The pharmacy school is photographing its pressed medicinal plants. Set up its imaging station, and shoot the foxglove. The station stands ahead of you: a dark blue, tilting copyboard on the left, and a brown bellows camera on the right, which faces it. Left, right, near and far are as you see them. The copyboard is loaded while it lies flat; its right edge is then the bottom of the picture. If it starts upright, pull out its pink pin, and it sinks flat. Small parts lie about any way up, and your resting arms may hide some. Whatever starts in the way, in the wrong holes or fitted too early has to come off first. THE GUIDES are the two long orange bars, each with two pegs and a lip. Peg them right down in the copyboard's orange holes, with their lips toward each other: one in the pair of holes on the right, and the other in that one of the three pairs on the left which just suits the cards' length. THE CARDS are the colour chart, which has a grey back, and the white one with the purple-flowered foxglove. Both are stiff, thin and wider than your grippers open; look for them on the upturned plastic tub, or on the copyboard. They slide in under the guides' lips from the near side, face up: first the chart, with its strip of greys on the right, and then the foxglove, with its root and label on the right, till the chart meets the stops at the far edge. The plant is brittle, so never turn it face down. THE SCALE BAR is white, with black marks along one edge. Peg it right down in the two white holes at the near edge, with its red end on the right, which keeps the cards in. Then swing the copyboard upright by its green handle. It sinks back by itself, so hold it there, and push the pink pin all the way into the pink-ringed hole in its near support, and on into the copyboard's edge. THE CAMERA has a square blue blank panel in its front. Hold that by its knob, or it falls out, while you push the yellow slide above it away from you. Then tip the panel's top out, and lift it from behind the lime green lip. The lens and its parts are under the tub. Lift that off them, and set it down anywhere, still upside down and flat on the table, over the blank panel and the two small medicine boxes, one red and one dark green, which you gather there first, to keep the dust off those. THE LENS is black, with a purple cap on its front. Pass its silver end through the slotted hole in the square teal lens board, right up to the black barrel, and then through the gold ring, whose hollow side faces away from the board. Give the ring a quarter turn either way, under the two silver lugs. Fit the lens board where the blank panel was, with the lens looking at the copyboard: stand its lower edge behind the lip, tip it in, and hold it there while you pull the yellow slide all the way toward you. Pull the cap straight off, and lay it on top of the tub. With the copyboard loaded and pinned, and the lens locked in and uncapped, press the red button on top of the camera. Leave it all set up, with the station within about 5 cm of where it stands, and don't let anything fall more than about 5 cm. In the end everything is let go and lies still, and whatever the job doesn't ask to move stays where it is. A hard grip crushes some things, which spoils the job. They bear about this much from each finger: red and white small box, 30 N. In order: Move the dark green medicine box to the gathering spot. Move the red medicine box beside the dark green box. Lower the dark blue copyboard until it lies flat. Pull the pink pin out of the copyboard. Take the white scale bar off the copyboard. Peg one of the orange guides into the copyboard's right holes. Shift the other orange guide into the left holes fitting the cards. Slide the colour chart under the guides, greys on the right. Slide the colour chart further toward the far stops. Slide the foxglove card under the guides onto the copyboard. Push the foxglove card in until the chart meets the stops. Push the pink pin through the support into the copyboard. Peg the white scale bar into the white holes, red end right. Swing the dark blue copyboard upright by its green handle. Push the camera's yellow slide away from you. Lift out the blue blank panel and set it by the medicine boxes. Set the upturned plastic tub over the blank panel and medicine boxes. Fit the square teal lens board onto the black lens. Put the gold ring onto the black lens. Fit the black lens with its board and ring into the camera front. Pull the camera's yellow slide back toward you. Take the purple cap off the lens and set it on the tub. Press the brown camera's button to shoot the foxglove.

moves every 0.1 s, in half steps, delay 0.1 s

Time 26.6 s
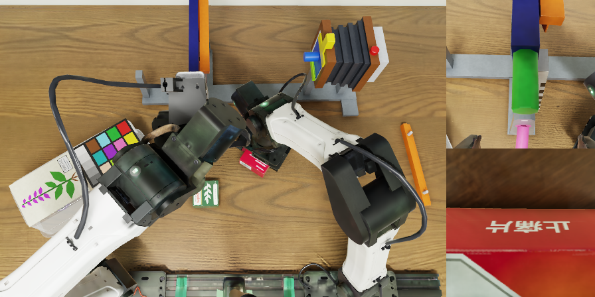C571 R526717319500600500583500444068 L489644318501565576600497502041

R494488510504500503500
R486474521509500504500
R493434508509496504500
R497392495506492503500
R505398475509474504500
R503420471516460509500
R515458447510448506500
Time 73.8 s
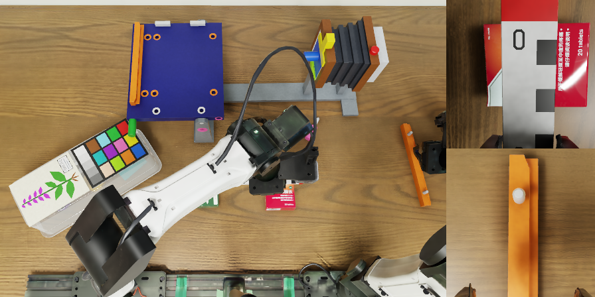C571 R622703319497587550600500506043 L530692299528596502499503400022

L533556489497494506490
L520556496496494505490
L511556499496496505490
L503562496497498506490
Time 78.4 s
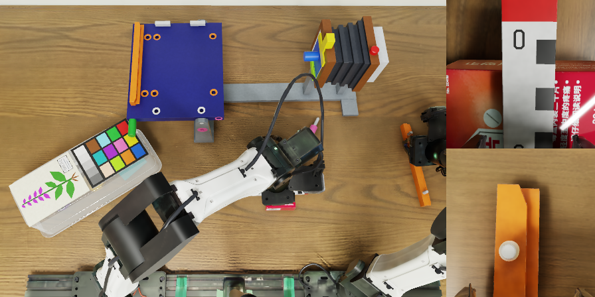C571 R622715327497586551600499508043 L535709297525597501502501400036

R495512498
R495508498
R495508498
R495508498
R496508497
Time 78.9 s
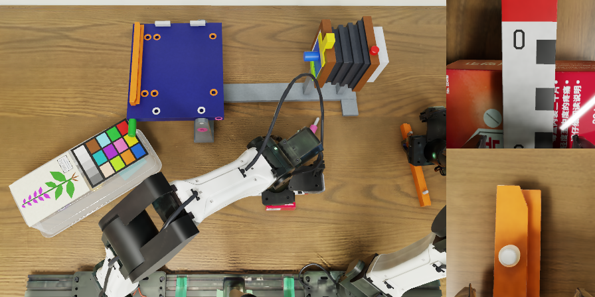C571 R622716327497586551600499508043 L535709297525597501502501400036

R496506497
R496504497
hold
hold
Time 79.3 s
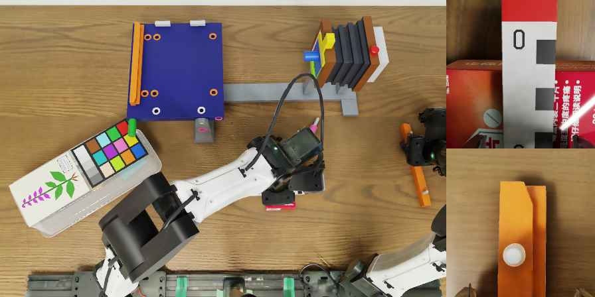C571 R621716327497587550600500507043 L535709297525597501502501400036

hold
hold
R501498502500500500466
R501498502500500500466
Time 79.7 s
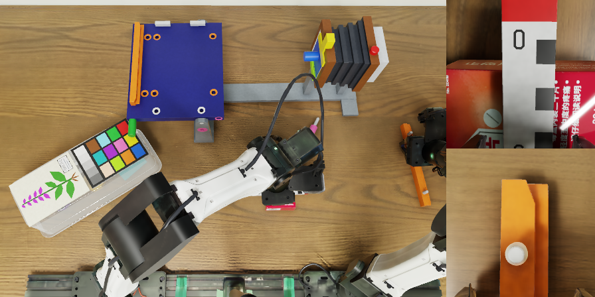C571 R621717327496587550600500507034 L535709297525597501502501400036

R503498501500500500484
R501498502500500500490
R501498502500500500490
R501498502500500500490
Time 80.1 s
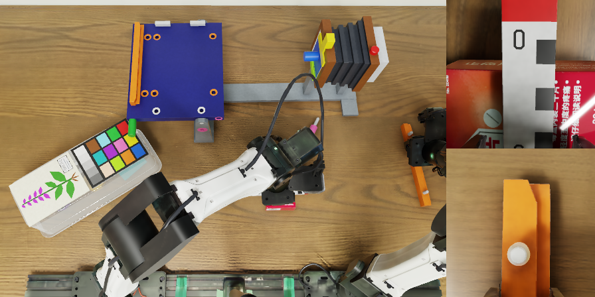C571 R621717327497587550600500507020 L535709297525597501502501400036

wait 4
R510482510504500495490 L508484507503500496500
R518468520510500493490 L518468513506500490500
R509420518511500494490 L510432515508500489500
R499374514510500497490 L501396515508498489500
R476364515516502505490 L491378516505496488508
R459376522524504510490 L487372518505494484508
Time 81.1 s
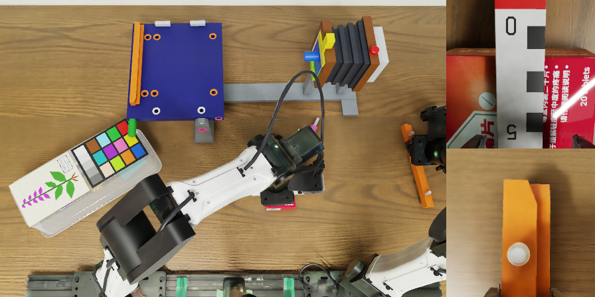C571 R620710325494588547600503506020 L534705296523597500502500400038

R439408512521504523490 L480384518500494484500
R424428506517504532490 L477404517492488481500
R419432505517506536490 L483416518487486475500
R415434502517506536490 L486424516482484471500
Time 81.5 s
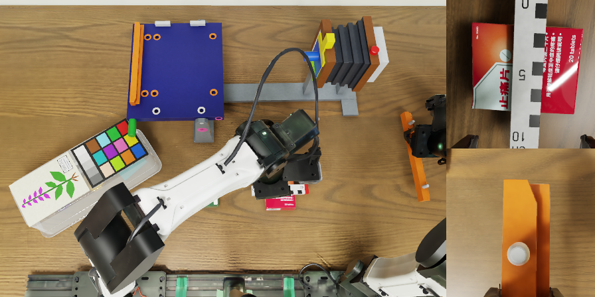C571 R611697327487584553599513504020 L529692298526597499507497400043

R410438498514506540490 L487424514480480470500
R407444495514506543490 L488424511479480468500
R414448496513506541490 L491424509480480470500
R414444496513508541490 L491420509480480470500
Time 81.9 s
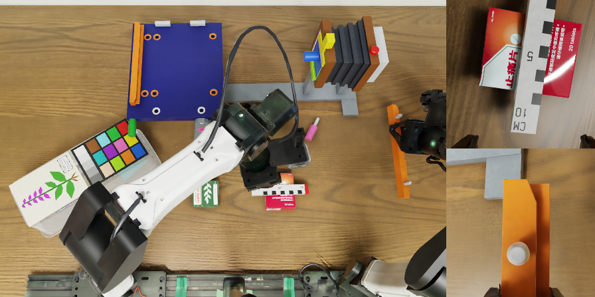C571 R599690327474578558595530502020 L525687300534594492517486402043

R414438496513508541490 L494416510480480467500
R414434496513506541490 L493414513482480466500
R416432495513506541490 L492410511482480466500
R416434495514508543490 L490408512481478465500
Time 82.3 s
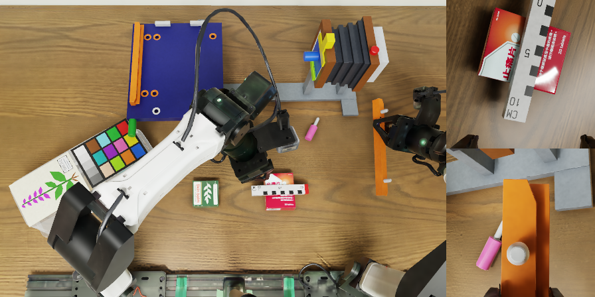C571 R587682327464570562589546500020 L521681302543589486527473407043

R420438495513508541490 L492410511484480466500
R412432492513508545490 L487402514480476463500
R405426492512508552490 L484396513477474460500
R400422490512508557490 L481390515476472459500
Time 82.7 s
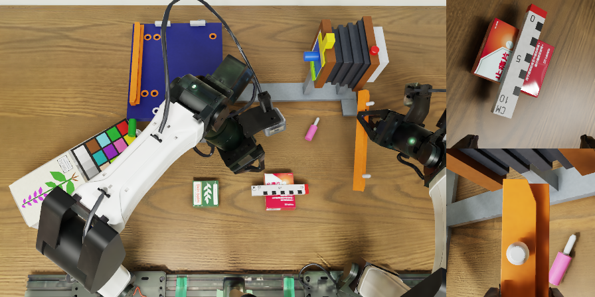C571 R574673328455557569580561502020 L518674305555582483535460415043

R402424486508510562490 L481386515475470457500
R407432484504510563490 L482384514475470457500
R415438484503510564490 L480384513475470457500
R424446486500510564490 L479384511473472458500
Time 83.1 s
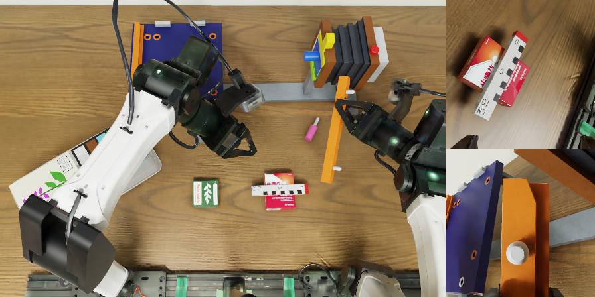C571 R558661328445535576562578509020 L513664309569571483542443429043

R434452487497512563490 L477384512472472456500
R445456491496514561490 L477382512474470455500
R454458495496516561490 L476382510475470457500
R465464498497518558490 L475380509475470457500
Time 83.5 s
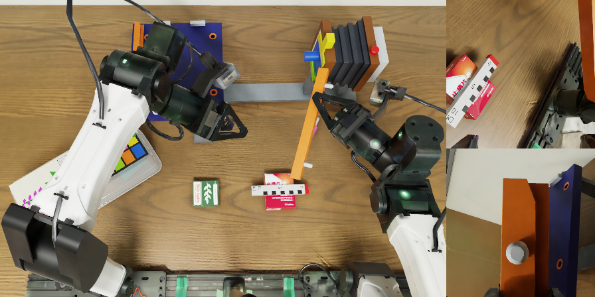C571 R545651327438513577537592515020 L509653313581557487543426448043

R473466501497518558490 L474382511475470457500
R481468503499518557490 L472384511473470458500
R486470508500518555490 L472390506471472459500
R498490510495516541490 L479414495474482468500
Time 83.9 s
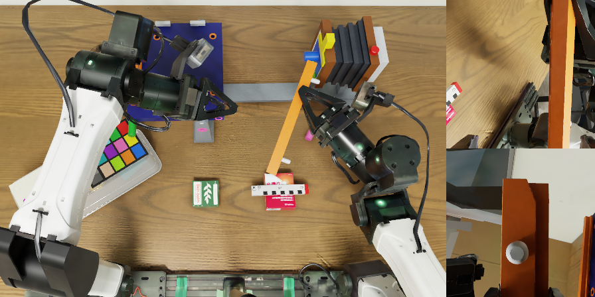C571 R536643326439491579511598519020 L504640318591541498537415464043

R503496510494516535490 L505446484477490478500
R504490507499516532490 L526470484484496483500
R500486504502514529490 L531480481487498489500
R505492504500514525490 L531482472486500491500
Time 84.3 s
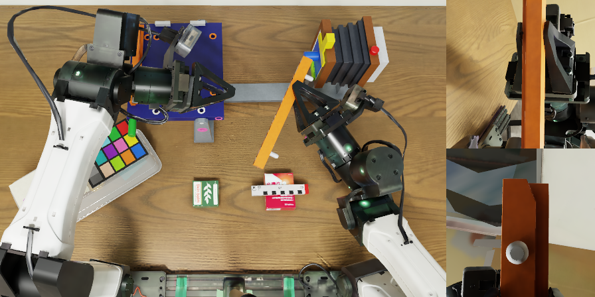C571 R533641327445481581494598519020 L505635320595532503531409472043

R509496504500512518490 L517482477490500494500
R508494502502512517490 L506482481493500495500
R505492502503510519490 L499482485
R503490501503510519490 L499482485
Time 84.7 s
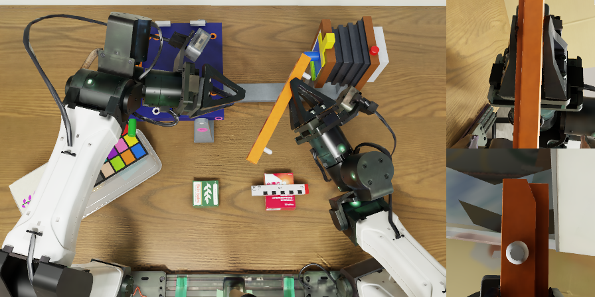C571 R531639328450475582485597520020 L509635319595530501529407478043

R503492501501510520490 L499480485
R503490501503510519490 L499480485505502497500
R505492502502510517490 L500480487505502497500
R510498502501510511490 L500486491
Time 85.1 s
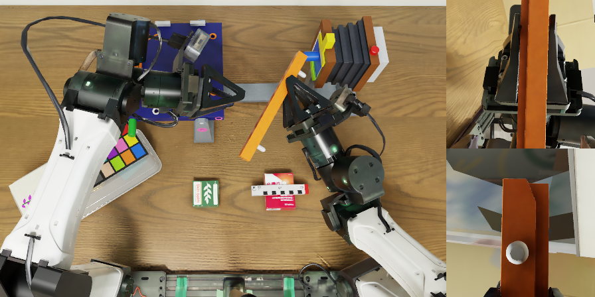C571 R529637328453469583476595522020 L508634318596529502529407478043

R513498500501508506490 L502494495
R514496497502506504490 L501496497
R512496496502504504490 L501498497
R512496496504504503490
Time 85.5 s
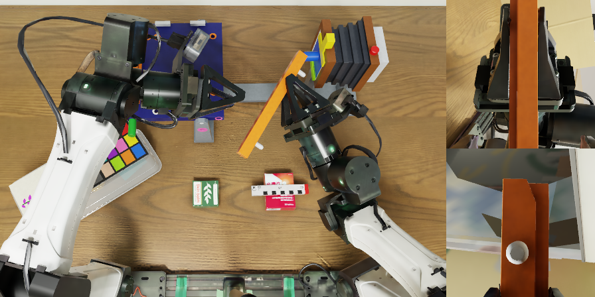C571 R529638329456468584474594522020 L508633318596529502529407477043

R509496495
R507498496
R504498498
R504496498
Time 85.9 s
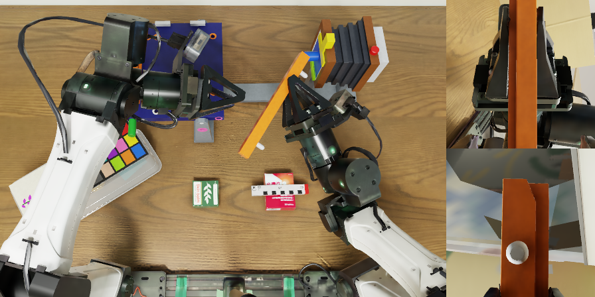C571 R530638328457467584474594523020 L508633317596528501528407477043

R503494496
R501494497
R501496497
hold
hold
